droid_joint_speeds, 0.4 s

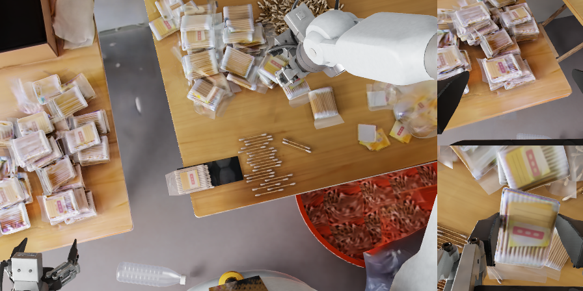R joints -126 -64 50 87 136 -28 3, 545 -231 106, 18 8 -98, 37 -93 -1, 54. L joints 121 -68 -70 -136 -27 29 28, 292 337 175, 77 -21 -60, -25 -97 1, 98. Camera 110 38 1265, 26 -6 -96, -23 -97 0

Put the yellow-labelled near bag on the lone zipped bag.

[-0.10, 0.19, -0.18, 0.03, 0.17, 0.19, 0.16, 0.62, 0.00, 0.00, 0.00, 0.00, 0.00, 0.00, 0.00, 0.00]
